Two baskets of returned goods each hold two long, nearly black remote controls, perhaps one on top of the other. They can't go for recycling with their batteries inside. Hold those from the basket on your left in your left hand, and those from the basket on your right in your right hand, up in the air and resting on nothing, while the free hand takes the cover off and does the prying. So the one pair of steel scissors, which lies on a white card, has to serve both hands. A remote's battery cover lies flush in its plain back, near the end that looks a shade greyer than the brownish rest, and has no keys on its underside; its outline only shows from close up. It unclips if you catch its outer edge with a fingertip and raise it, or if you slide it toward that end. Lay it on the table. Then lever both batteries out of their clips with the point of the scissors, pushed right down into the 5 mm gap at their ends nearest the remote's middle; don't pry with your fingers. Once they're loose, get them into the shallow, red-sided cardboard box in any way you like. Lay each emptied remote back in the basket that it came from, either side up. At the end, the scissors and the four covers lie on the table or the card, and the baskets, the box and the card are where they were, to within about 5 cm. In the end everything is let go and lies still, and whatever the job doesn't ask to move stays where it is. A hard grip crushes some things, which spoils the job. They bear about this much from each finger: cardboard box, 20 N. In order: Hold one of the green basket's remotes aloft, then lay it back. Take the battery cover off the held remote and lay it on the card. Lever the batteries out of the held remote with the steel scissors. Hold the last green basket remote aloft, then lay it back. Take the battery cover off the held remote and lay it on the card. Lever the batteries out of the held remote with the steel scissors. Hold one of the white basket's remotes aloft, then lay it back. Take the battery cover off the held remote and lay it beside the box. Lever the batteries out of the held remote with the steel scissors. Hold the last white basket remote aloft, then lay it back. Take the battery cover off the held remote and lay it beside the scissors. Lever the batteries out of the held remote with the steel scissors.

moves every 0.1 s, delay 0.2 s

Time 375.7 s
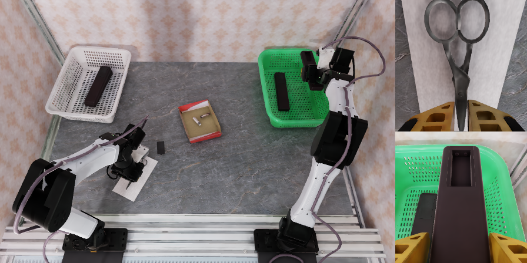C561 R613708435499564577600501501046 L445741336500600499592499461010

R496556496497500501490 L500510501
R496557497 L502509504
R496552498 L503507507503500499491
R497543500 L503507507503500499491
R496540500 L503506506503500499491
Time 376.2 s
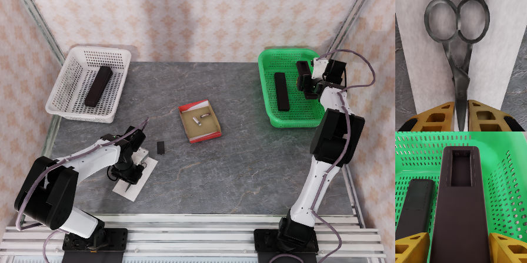C561 R612725434499565576600501501046 L444743334499600497592499462010

R496539499 L503506506503500499491
R495534498 L502505505503500499527
R495530497 L502504505503500499527
R495522497 L502495505502500499521
R495516497 L502485505
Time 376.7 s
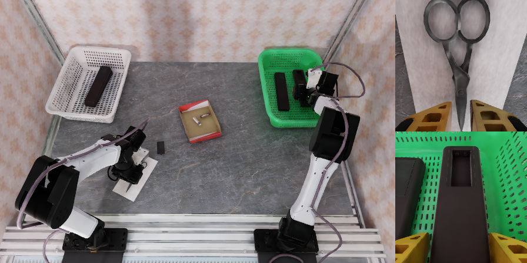C561 R613737435499564576600501501046 L444744335499600497592500462025

R494512496 L502469505
R494512495 L503455505
R494513494 L502453503
R494512493498500501514 L500451498
R494510492497500502511 L497451493
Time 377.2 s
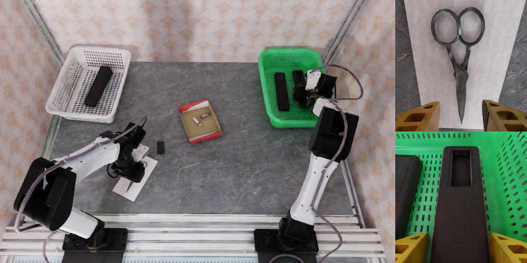C561 R613738436500563578600500501046 L445738337500600500592500461035

R495508492497500502510 L497457492
R495497489497500502500 L498463493
R495487485497500502500 L497470491
R492474479496501502500 L497477492
R489458475496501501500 L498481494
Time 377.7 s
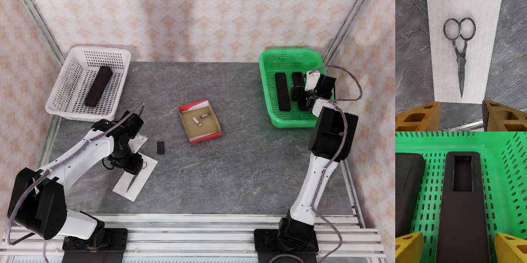C561 R612740435499563577600500501057 L445724338500600499592500461035

R480449473495501501500 L499485495
R472451471494501500500 L499486497
R471467471491502501500 L500486498
R466482469488502502500 L500486499503500498500
R468491470487502502500 L501488500502500498500
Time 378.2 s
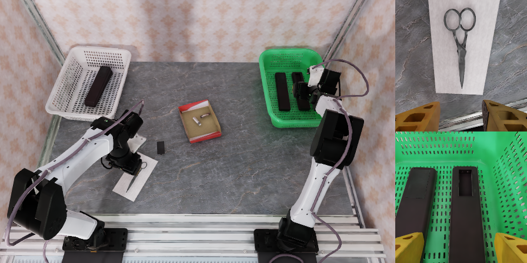C561 R610725430501563578600499500057 L445723336499600497592500461035

R473494469487503502500 L501493499
R477492471489503502500
R481490474491502501500
R483491475492502501500
R485492477493502501500
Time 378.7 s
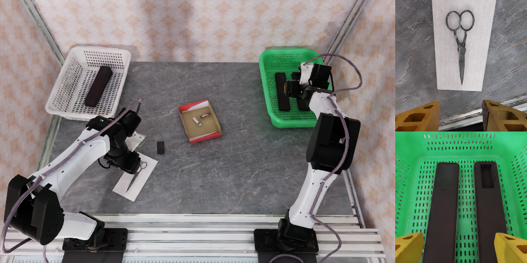C561 R599720425501569572600499499057 L445719336500600500592500461035

R486493478493502501500
R487493479493502501500
R487492479493501501500
R487491479494501501500
R489491481495501501500
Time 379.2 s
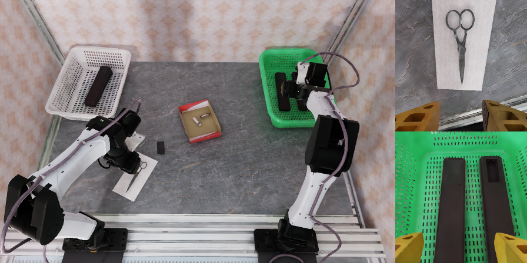C561 R596719423502572570600499498057 L445719336500600500592500461035

R491491483496501501500
R492493484496501501500
R493495484495501501500
R493495484496500501500
R494495487496500501500
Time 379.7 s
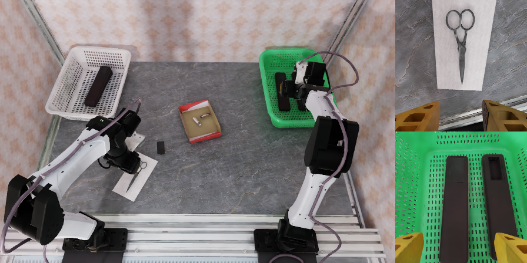C561 R595718422503573569600499497057 L445719336500600500592500461035

R496498491
R499502495
R500504498
R500502500
hold
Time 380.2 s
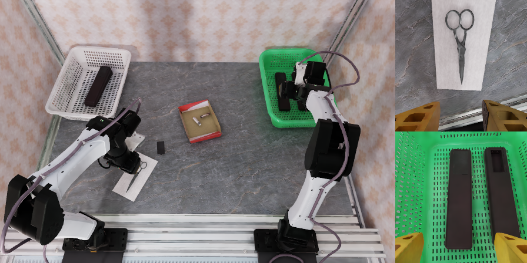C561 R593716418502575566600500497057 L445719336500600499592500461035

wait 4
R500505505502500500500
R500510508503500500500
R501522517506501499500
R501534525508501499500
R501536524507501500500
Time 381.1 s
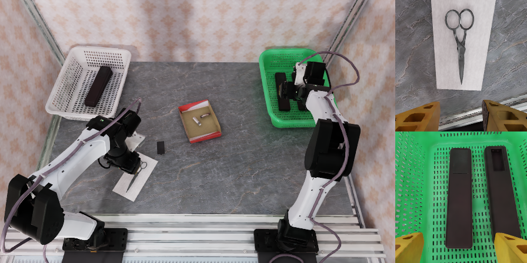C561 R593717418502575567600500497057 L445720336500600499592500461036

R501543526507501500500
R502539526508501500500
R502531525508501499500
R502530522507501499500
R502527518506500499500
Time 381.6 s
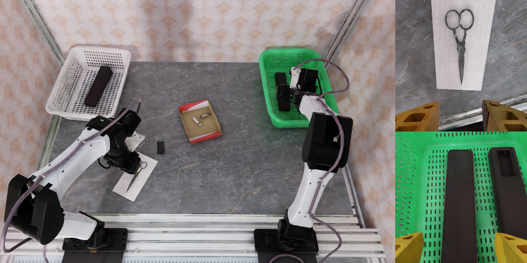C561 R593728425503570571600500496057 L445720336500600499592500461036

R502526517505500500500
R502522513503500500500
R501520512
R501515512503500500500
R501514513504500500500
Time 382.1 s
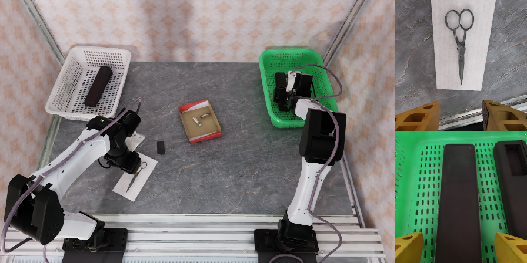C561 R593736429503568573600500496057 L445720336500600499592500461036

R501513514504500500500
R501512514504500500500
R501510514504500499500
R501510514504500499500
R501507513503500499500
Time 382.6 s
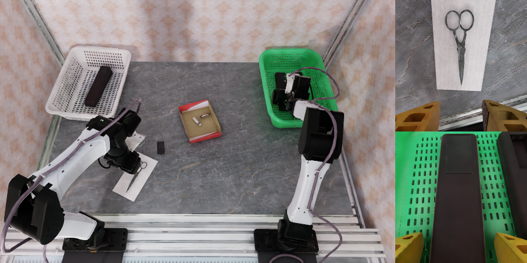C561 R594740430503568573600500495057 L445720336500600499592500461036

R502506512503500499500
R502504510503500500500
R502505509
R502506508
R502506508
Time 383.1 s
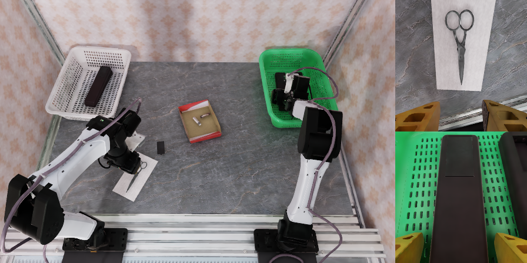C561 R593741432504568574600500496057 L445720336500600499592500461036

R502505507
R501502505
R501502503
R501502502
R501503501
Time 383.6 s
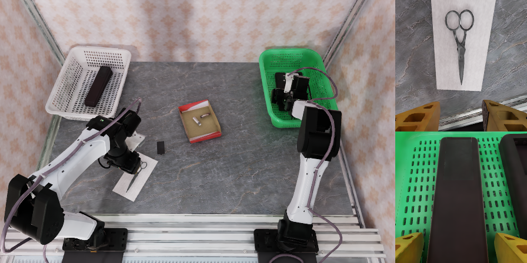C561 R594742433504566575600500495057 L445720336500600499592500461036

R500503500
R500503499
R499502498
R499502498
R499503498
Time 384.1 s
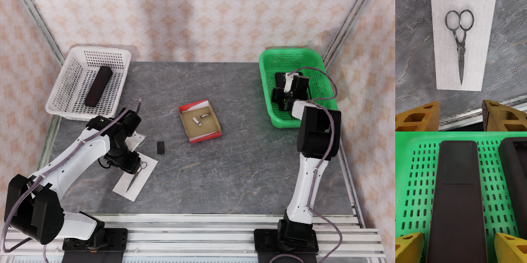C561 R594742434504565576600500495057 L445720336500600499592500461036

R499503498
R499503498
R500502498
R500502498
R500503498
R499502498
R500502498
R500502498
R500502498
R499502499499500500460
R499502499499500500460
R500503498499500500460
R501503498499500500460
R500495498499500500460
R499487498
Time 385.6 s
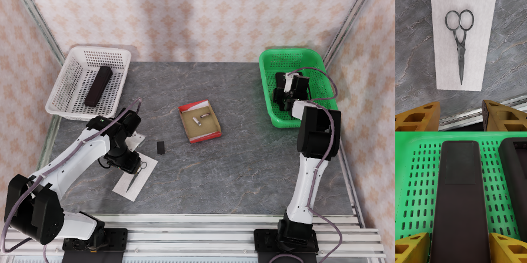C561 R594742434504565576600500495046 L445720336500600499592500461036

R499473498
R500458498
R500447498
R500434499
R500422503504500499490
R501426507507500498490
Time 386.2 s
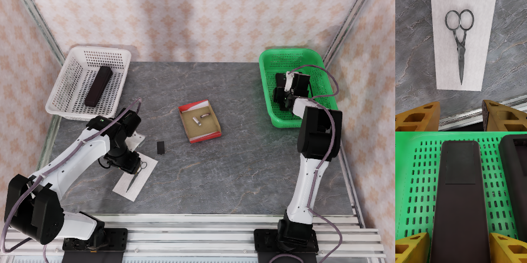C561 R593740432503570572600500495046 L445720336500600499592500461036

R501418509509500498490
R502430509510500498490
R502437508510500498490
R500429506510500499490
R498418506510499499490
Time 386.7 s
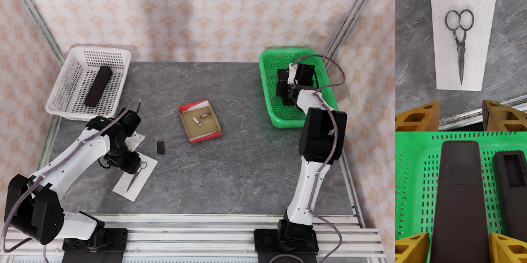C561 R593730432503572569600501495046 L445720336500600499592500461036

R499418508511499499490
R500424509513499498490
R498426505512499498490
R489427498509496500490 L503500503500499498540
R481420493508493502490 L506500507500497497540
